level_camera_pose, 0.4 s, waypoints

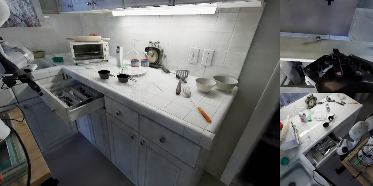R -669 444 818, 21 96 20, -79 4 61, 0. Camera 605, 1 46 89, 100 -1 0
R333611454521596520421504561000

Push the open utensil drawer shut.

R331617458517597519425500566000
